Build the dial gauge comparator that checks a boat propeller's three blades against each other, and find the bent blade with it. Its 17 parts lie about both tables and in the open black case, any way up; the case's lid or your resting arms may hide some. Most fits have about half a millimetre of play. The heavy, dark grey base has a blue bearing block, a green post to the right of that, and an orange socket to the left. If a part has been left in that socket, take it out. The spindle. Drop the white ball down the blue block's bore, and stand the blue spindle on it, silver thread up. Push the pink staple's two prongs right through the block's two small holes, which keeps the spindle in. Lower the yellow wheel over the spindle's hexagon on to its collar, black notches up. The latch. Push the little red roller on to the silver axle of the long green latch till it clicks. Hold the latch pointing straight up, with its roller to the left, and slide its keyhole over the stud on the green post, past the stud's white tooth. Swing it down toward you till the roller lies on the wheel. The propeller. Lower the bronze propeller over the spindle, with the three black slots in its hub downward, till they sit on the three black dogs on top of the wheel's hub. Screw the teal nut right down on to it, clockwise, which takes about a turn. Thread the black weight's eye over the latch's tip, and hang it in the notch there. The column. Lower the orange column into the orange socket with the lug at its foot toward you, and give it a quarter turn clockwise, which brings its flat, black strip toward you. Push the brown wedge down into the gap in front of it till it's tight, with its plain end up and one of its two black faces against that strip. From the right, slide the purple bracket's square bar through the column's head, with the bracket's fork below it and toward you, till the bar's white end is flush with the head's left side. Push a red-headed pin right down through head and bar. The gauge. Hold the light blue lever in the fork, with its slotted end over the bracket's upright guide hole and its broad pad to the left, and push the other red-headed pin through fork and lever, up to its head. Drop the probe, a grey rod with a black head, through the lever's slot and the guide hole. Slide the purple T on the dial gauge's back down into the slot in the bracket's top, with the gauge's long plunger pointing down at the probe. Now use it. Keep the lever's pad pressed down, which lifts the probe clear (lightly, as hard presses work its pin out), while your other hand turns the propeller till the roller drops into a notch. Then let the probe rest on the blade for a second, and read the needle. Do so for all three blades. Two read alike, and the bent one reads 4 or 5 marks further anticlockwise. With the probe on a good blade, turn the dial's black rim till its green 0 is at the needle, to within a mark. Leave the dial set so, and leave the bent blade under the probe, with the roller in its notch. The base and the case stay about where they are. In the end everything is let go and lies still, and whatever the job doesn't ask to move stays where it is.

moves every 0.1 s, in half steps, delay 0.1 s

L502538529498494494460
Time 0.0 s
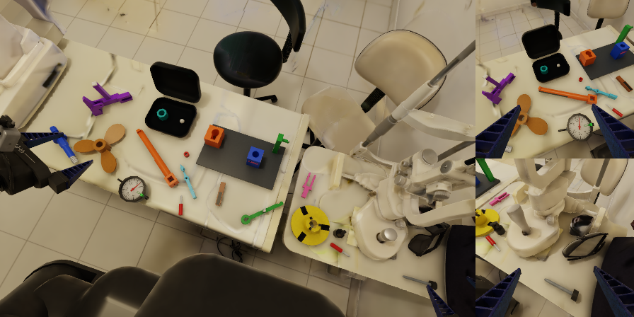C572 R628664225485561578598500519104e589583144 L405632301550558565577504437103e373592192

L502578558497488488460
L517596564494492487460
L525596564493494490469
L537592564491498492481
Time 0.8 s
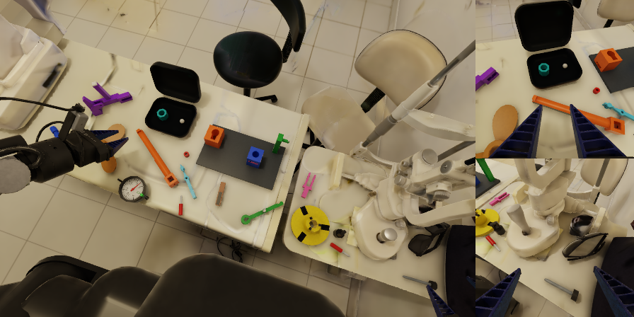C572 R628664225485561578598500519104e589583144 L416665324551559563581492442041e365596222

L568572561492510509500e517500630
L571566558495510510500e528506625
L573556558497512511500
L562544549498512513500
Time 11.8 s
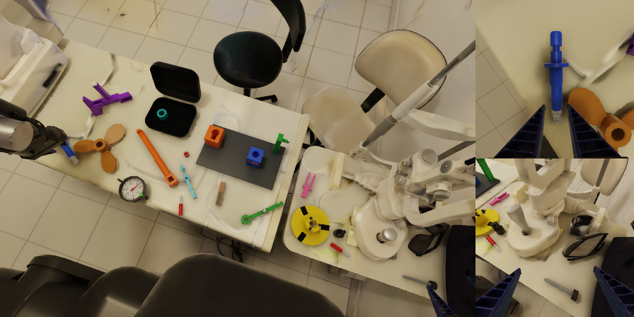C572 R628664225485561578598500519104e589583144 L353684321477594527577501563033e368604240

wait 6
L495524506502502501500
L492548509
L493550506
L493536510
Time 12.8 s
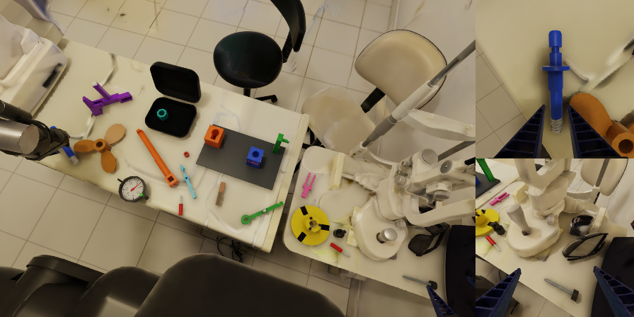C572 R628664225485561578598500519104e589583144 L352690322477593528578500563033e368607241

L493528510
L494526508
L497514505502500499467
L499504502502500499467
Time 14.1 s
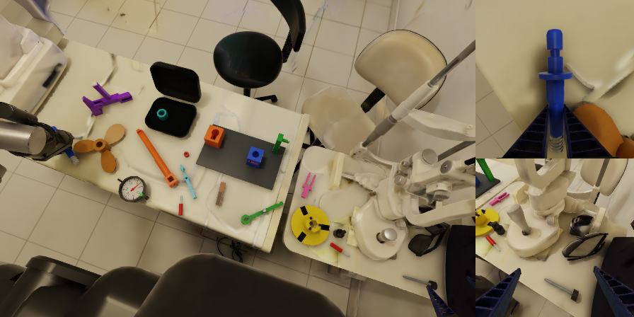C572 R628664225485561578598500519104e589583144 L351695323477593529578500563021e370611243

L524434503498498494490
L548452501494496487490
L580466497489492478490
L602466501488490472490
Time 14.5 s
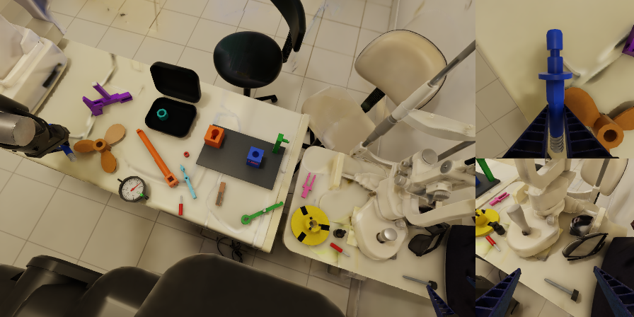C572 R628664225485561578598500519104e589583144 L358686322483595524575497566021e369606243

L613466501487490470490
L612468499487488470490
L612468499489488470490
L612468499489488470490
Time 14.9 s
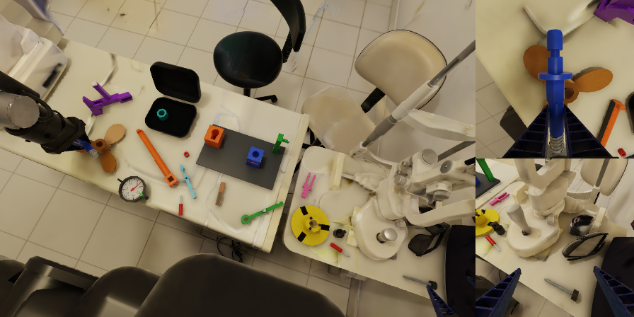C572 R628664225485561578598500519104e589583144 L380679321502599514567488573021e371605249

L613470496487490470490
L614468498487490470490
L614468498487488468490
L613470496487488468490
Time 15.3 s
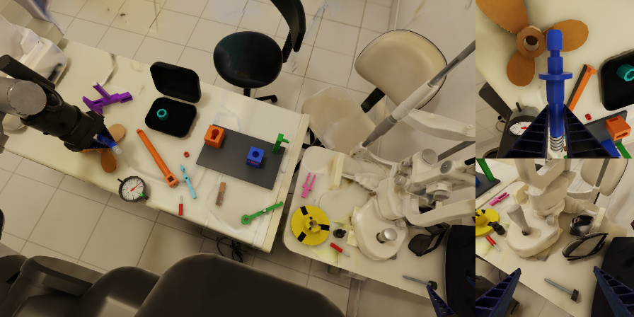C572 R628664225485561578598500519104e589583144 L403673320523597505556482581021e373608254

L613470494487488470490e512506521
L613468494487490470490e512504519
L612468497489490470490
L613468496489488468490
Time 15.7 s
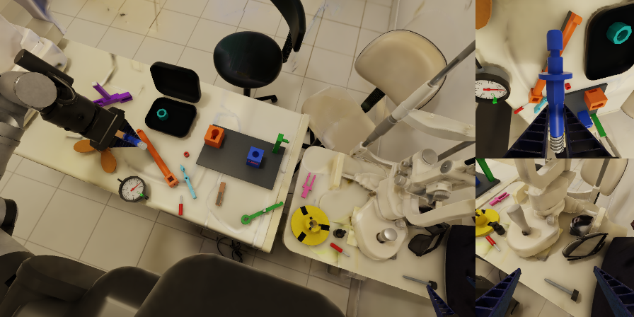C572 R628664225485561578598500519104e589583144 L426668318544590499544480588021e377610259

L613468494487488468490
L613468496487490468490
L615468496489490468490
L615468494489488470490
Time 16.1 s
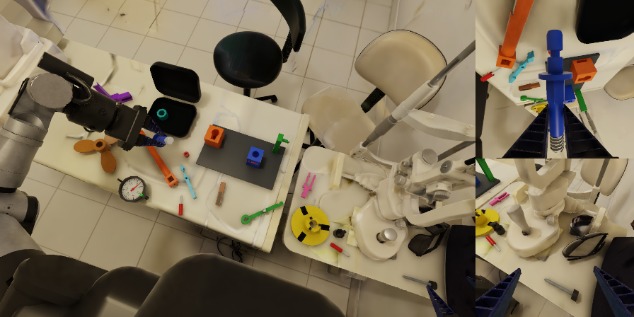C572 R628664225485561578598500519104e589583144 L449662317563578496530481593021e381617261

L614466492487488470490
L614466492487490468490
L615466494489490468490
L614466492489488468490
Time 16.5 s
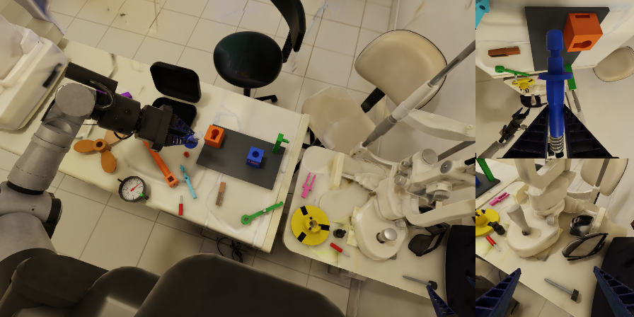C572 R628664225485561578598500519104e589583144 L472656316579562496517485597021e387626262

L614464492489488468490
L612466492487488468490e540538501
L610466493487490470490e544538500
L607468490487490470490
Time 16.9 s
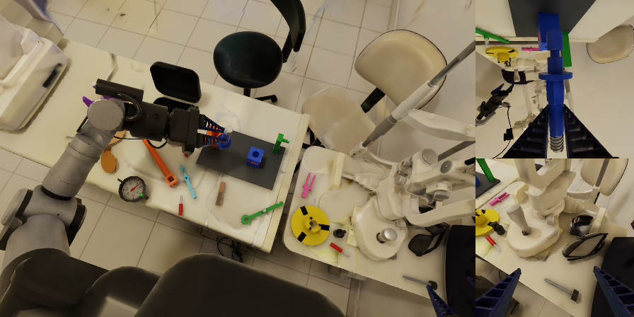C572 R628664225485561578598500519104e589583144 L495650315591542499505492600021e396635262

L593474492490490474490
L579482494491492478490
L553494497496496485490
L530504497498498492490
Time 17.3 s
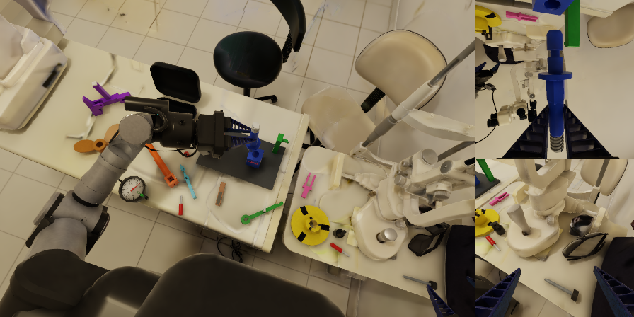C572 R628664225485561578598500519104e589583144 L512646313596526503497499600021e405643260

L513518500
L506526500
L502530499
L502528499
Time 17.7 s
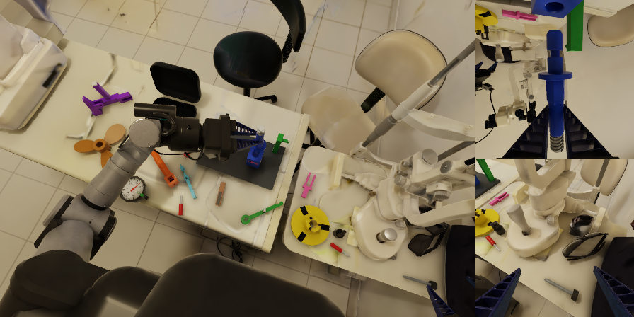C572 R628664225485561578598500519104e589583144 L515650313597524504496500600021e408645259

L502516499
L500504500
hold
hold
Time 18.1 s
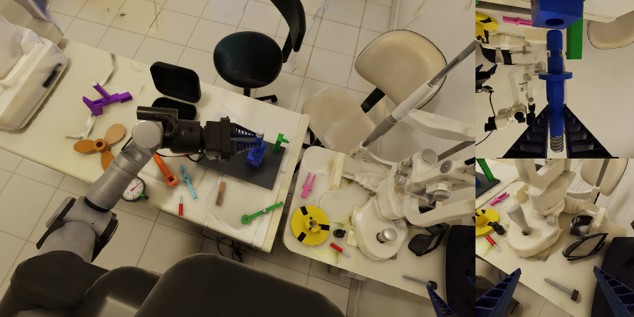C572 R628664225485561578598500519104e589583144 L515653313597525504496500600021e408646258

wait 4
L498500501501500502490
L496502501502500506490
L498504501
L501504498
L502508499
L500508500
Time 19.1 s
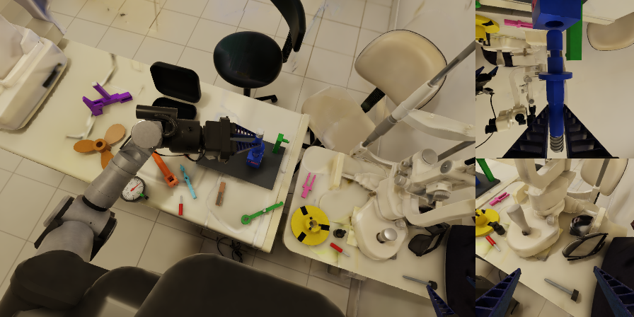C572 R628664225485561578598500519104e589583144 L515653313596527503497499600021e408645258

L500510500
L500508500
L499508498
L501508498
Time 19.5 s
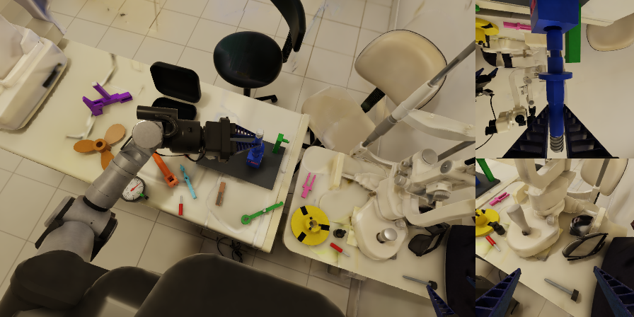C572 R628664225485561578598500519104e589583144 L515654314596527504496499600021e408646258

L501510498
L501510498
L499510498
L499508498
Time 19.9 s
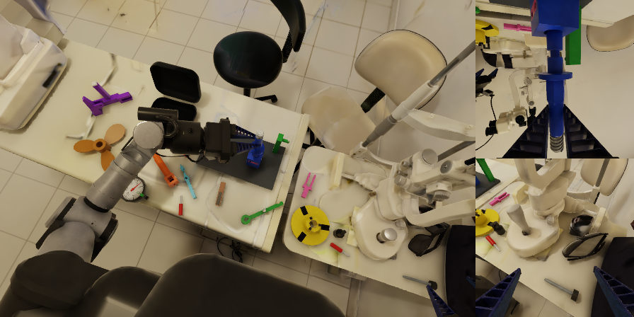C572 R628664225485561578598500519104e589583144 L515655314596526504496499600021e408646258

L500500500
hold
hold
hold
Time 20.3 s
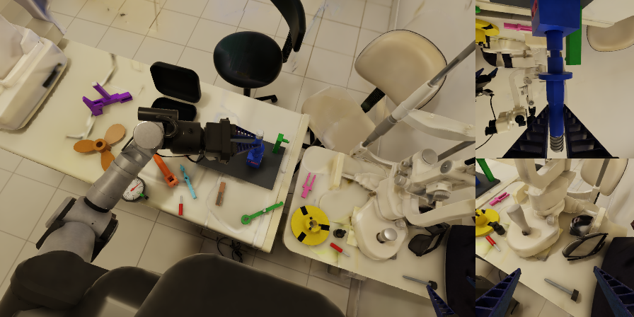C572 R628664225485561578598500519104e589583144 L515655314596526504496499600021e408646258

hold
L500498500502502499490
L498496501
L498494501
L498494501
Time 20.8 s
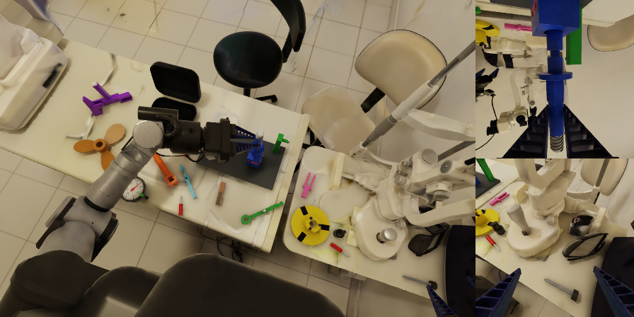C572 R628664225485561578598500519104e589583144 L515655314596526503497499600021e408646258

L498498501
L498504501
L500506500
L500508500
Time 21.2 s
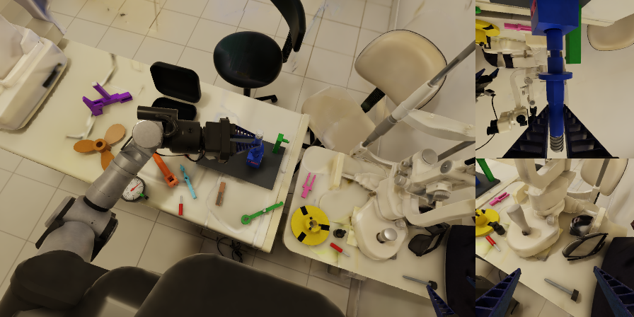C572 R628664225485561578598500519104e589583144 L514655314596526503497498600021e408646258

L499508498
L499508498
L500510500
L498512501
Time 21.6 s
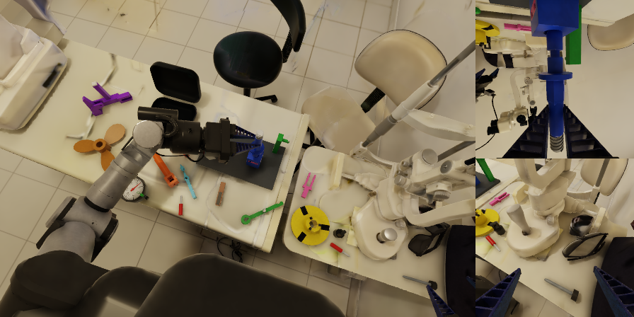C572 R628664225485561578598500519104e589583144 L515655314597526503497498600021e408646258

L500500500
hold
hold
hold
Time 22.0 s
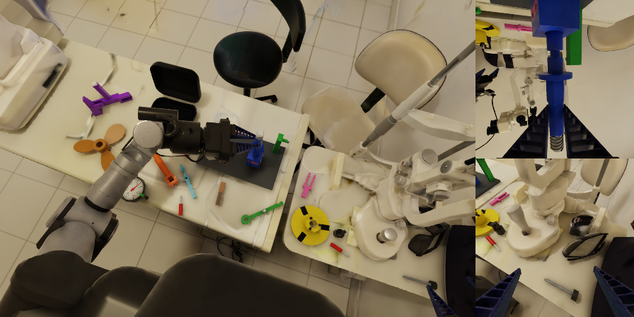C572 R628664225485561578598500519104e589583144 L515655313596526503497499600021e408646258

hold
L500498500501500498490
L500494500501502496490
L500494500
L500498500
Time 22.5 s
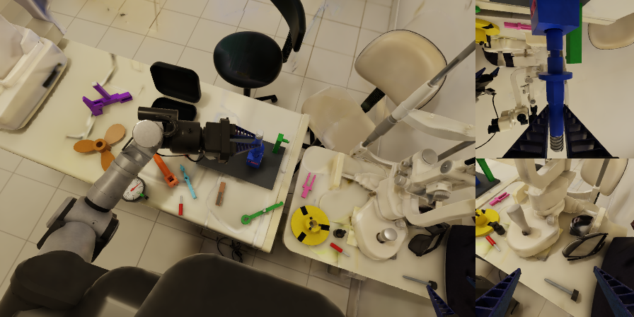C572 R628664225485561578598500519104e589583144 L515655314597525503498498600021e409646258

L502502499
L502504499
L502506499
L502508499
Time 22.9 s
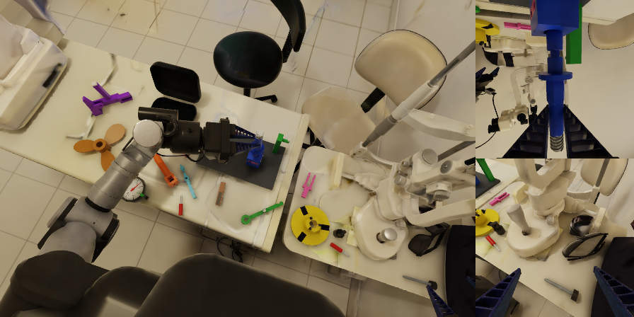C572 R628664225485561578598500519104e589583144 L515655314597524502498498600021e409646258

L500500500
hold
hold
hold
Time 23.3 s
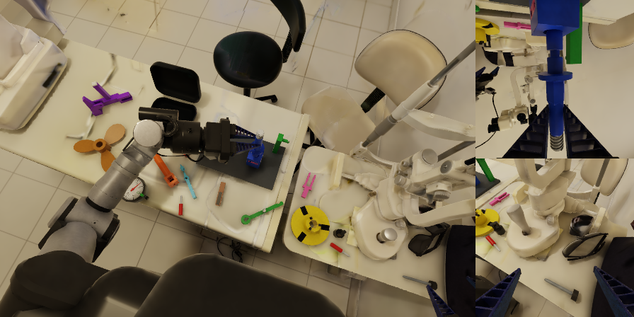C572 R628664225485561578598500519104e589583144 L515655314597524502498499600021e409646258

hold
L499498498
L499494498499502498490
L499492498499502496490
L500494500
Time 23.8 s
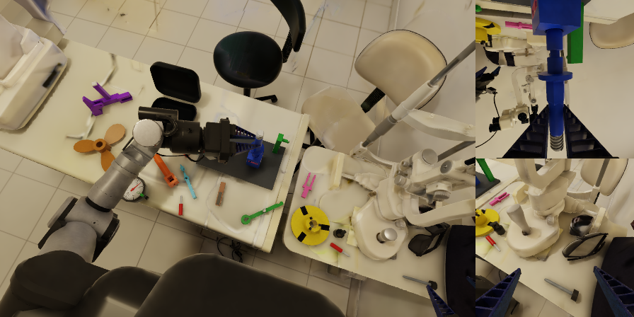C572 R628664225485561578598500519104e589583144 L515655313597524502499499600021e409646258

L502500499
L502504499
L502506499
L501506498
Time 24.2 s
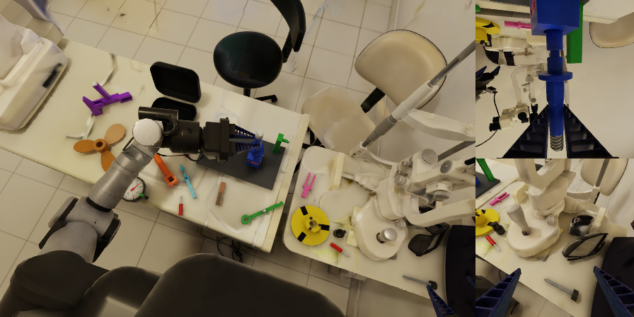C572 R628664225485561578598500519104e589583144 L514655314597523502499499600021e409646258

L501506498
L501506498
L501508498
L499510498
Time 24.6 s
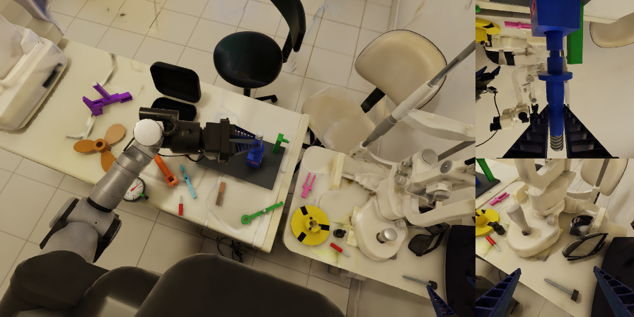C572 R628664225485561578598500519104e589583144 L515655313597523501499498600021e410647258

L500512500
L500512500
L500500500
L500500500
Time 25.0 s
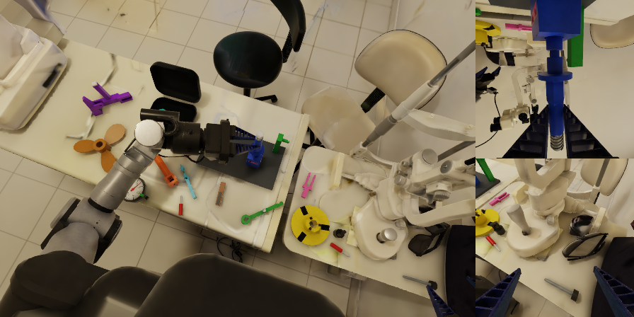C572 R628664225485561578598500519104e589583144 L515657313597523501499499600021e410647258

hold
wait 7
L500498500
L501494502
L499492502501502498490
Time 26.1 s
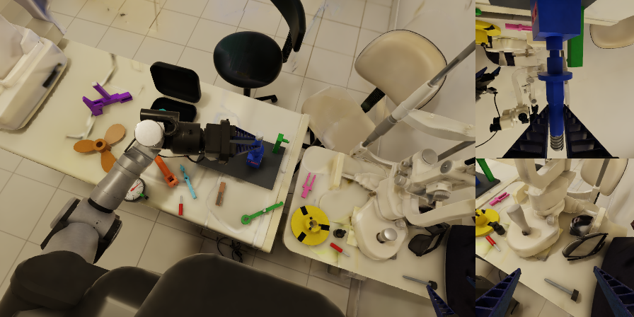C572 R628664225485561578598500519104e589583144 L515657313597523501499499600021e410647258

L499492502
L501498504
L501500504
L501502502
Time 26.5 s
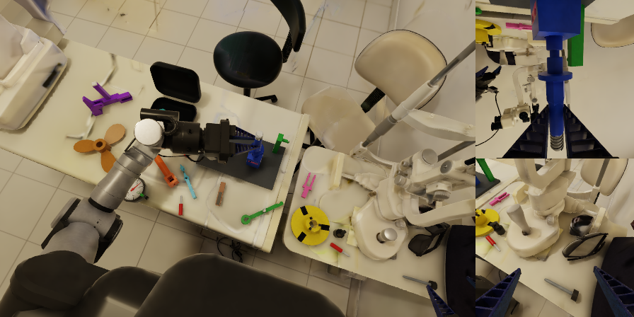C572 R628664225485561578598500519104e589583144 L515657313598522500500499600021e411647258

L501504502
L501506502
L499506502
L499506502
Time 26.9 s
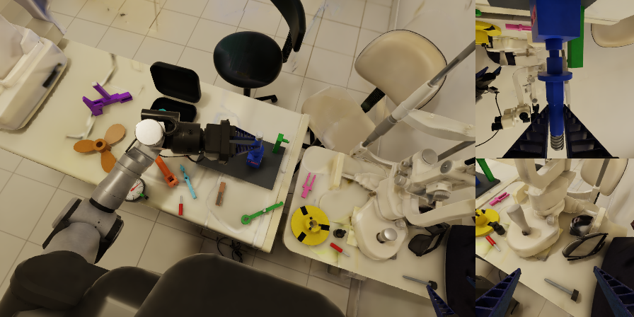C572 R628664225485561578598500519104e589583144 L515657313598522500500498600021e411647258

L499506502
L499508502
L501508502
L499510502
